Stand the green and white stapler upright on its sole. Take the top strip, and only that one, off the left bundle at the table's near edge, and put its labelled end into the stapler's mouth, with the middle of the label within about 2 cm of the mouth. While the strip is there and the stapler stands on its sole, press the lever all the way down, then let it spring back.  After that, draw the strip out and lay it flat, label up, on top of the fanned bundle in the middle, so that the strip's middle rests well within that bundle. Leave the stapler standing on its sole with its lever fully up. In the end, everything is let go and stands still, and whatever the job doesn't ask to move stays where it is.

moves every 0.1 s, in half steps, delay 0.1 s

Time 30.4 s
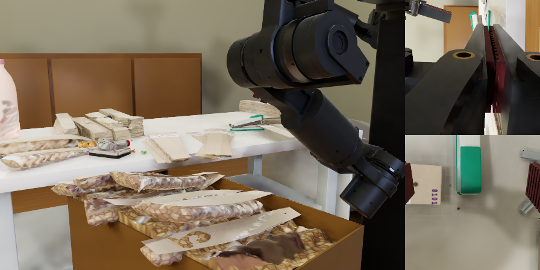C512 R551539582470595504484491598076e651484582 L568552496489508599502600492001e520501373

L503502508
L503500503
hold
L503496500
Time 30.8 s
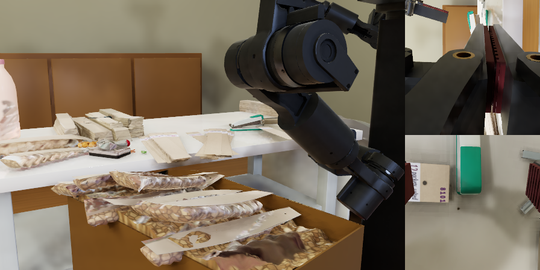C512 R551539582470595504484491598076e651484582 L568554498489508599501600492001e519502376

L503496500
L503498500
hold
hold
hold
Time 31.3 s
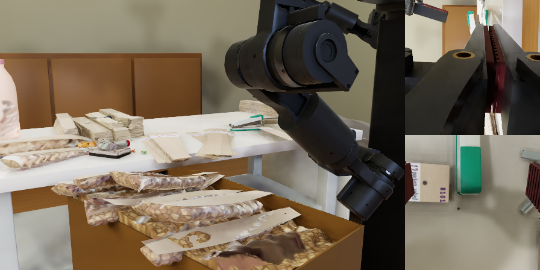C512 R551539582470595504484491598076e651484582 L568554498489508599502600492001e519502376

R500502500
R499504502 L502498501
R497508500497500497486 L503498503
R496512502495500496486 L505498504
R494514500497500495472 L502498510
R494516500497500495484 L501498514
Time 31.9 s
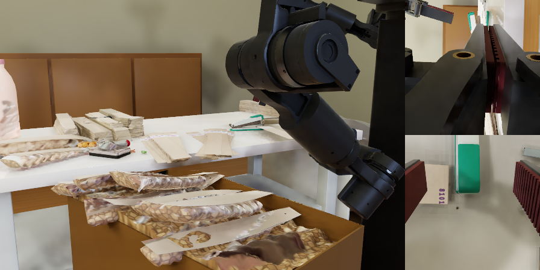C512 R550541583472596502484493598057e650483582 L569553498489508599503600493001e519502377

R492518501497500495475 L500500521e493504526
R493518502495500493485 L498502527e492506533
R492518501494500495475 L497502534
R493516502495500496487 L497502537
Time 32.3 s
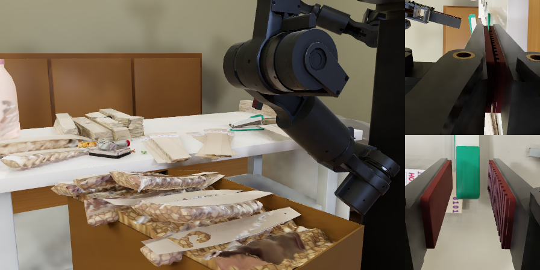C512 R549545583476597499483497599023e646482582 L569553503489508599502600493001e519503381

R494514500498500496486 L497502540
R496512499498500496500 L496502541
R496508499497500497491 L495502536
R497504500 L496502531e494502537
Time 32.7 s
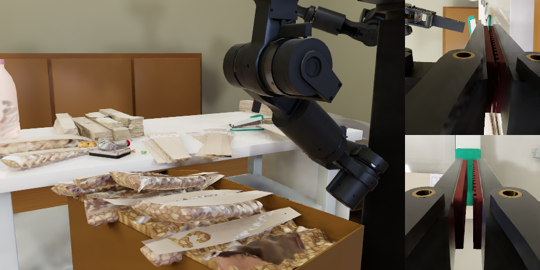C512 R548548583479598497483499599002e644481581 L568554511490507599502600493001e519503386

L497502521e492502533
L500498516
L499500507
hold
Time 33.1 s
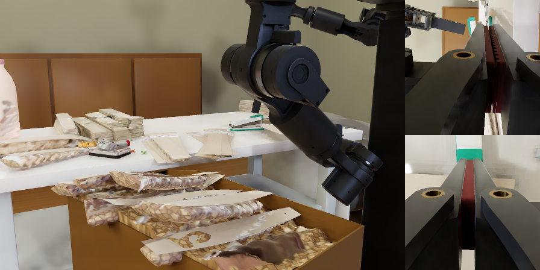C512 R548548583479598497483500599000e643481581 L568554515489507599503600493001e518504391

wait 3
R502502501
R502504501
R502510501
R503514500
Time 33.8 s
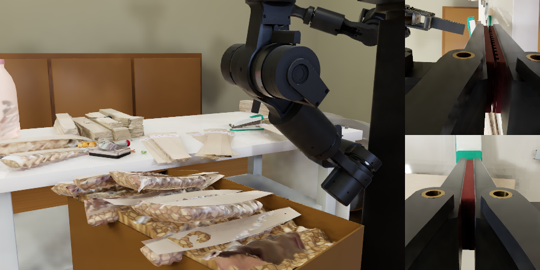C512 R547548584479598497483500599000e643481581 L567554515489507599502600493001e518504391

R504518498
R506522500
R506522500
R504518501
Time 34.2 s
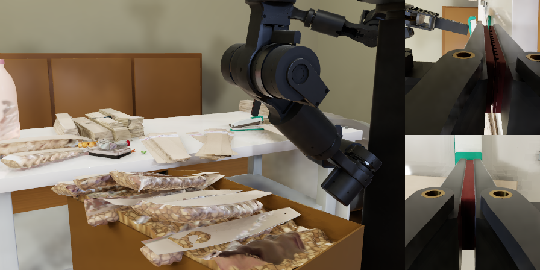C512 R547551583478598497483500599000e644482580 L567554515489508599502600492001e518504391

R503514500
R503510500
R503508500
R503508500
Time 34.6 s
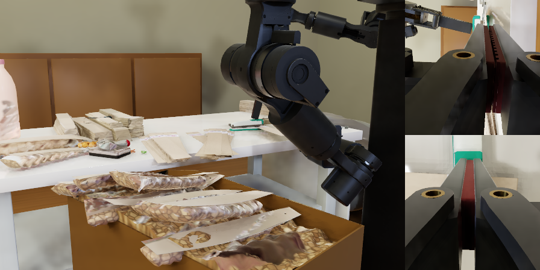C512 R548553584478598497483499599000e645483580 L567555515489508599503600492001e518504391

R501506498
R503506500
R503506500
R503504500
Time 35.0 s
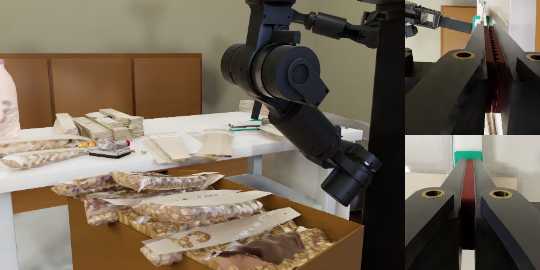C512 R547554584478597497483499599000e645483580 L567555515489508599503600492001e518504391

R503504500
R503504500
R503504500
R503504500
R503504500
R503504500
R503504500
R503504500
R503504500
R503504500
R503504500
R503504500
R503504500
R503506500
R503508500
R503506500
R503506500
R503506500
R503506500
R503506500
R503506500
R506506500
R504506501
R503506500
R504506498
R504506501
R504504501
R504506498
R503506500
R504506501
R503502500
R501496498
R500486500
R496476499
R493466499
R490460499
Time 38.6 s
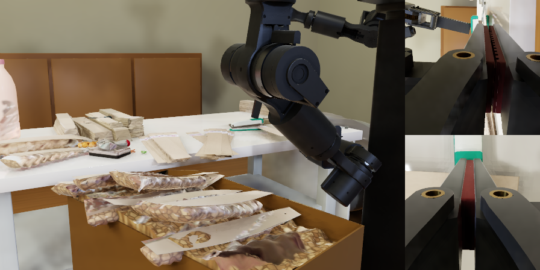C512 R548552583479598496483500598000e644482580 L567555515489508599502600492001e518504391

R497452500502500501514 L500502500e492500515
R502446501502500501506 Le491500516
R518452497505498504517 L507500495500502500500
R531456495506498508512 L511502488500504500500
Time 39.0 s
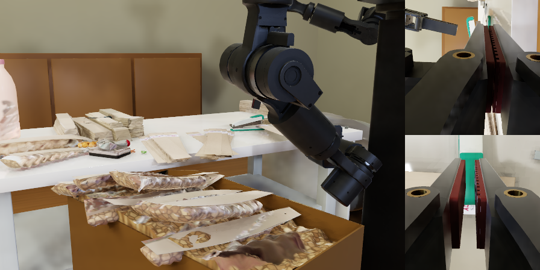C512 R548542582478598497482499598007e643480582 L568554515490507599502600493001e518504393

R541460493505500510527 L516502482500506500500
R548464494506500508521 L516502479499506502500
R544468496506498508527 L512500465497504500500
R538470496506498508517 L509498450498504499500
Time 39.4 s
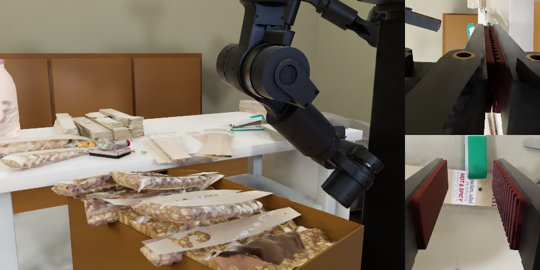C512 R555533581472596501482493598035e651482585 L570554512493508599502600492001e516504391

R531478495505500507519 L507494437e480498480
R525482495503500505511 L505492427e480496477
R517488499503500503510 L504490429
R510492501502500501505 L501488432
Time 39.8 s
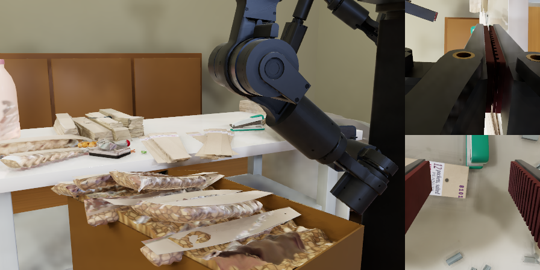C512 R561529580468595504482490598055e658483586 L572552499495507600502600493001e513503385

R506496500 L486474453500494500500
Re507490514 L473462473500490500500
Re505488515 L453466490498484499500
L435476502498480499500
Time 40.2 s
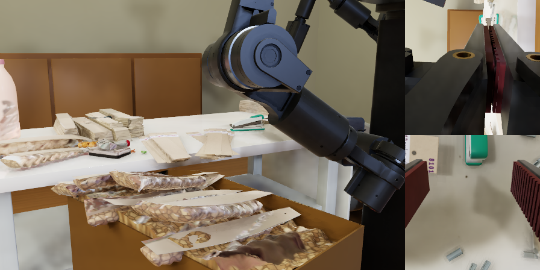C512 R563528580467594504483489598058e660483587 L569545491490507599502600493001e511502378

L420490507498476499500
L411500507498472499500
L417510507498474499500e504504517
L424516508498476499500e503506524
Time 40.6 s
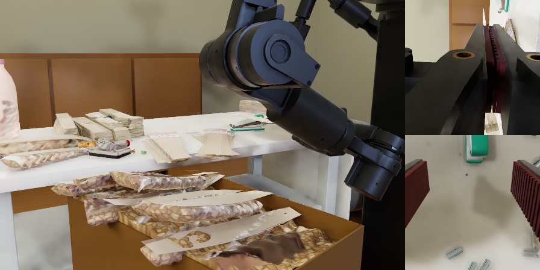C512 R563528580468594505483489598058e661482588 L551542492472507596504600494001e510501376

Re504488514 L438528507499480502500
Re504486514 L451536505499484502500
L462540504497488500500
L473538503498492499500
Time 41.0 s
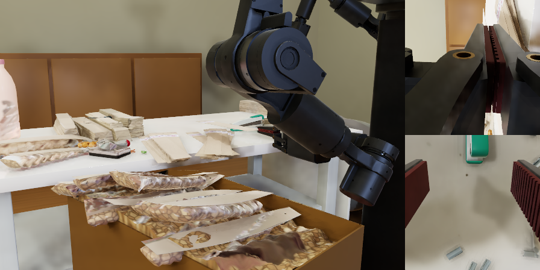C512 R563528580467594505483489598058e661481590 L539548494459508591504600493001e513502379

L483528501500494500500
L489520501
L497510500
Re502492510 L498504499
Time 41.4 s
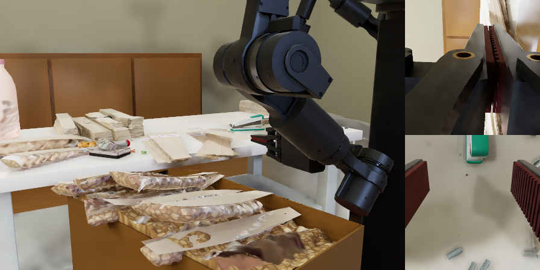C512 R563528580467594505482489598058e661481590 L535552494456508590504600494001e515503381

Re502492510
hold
hold
hold
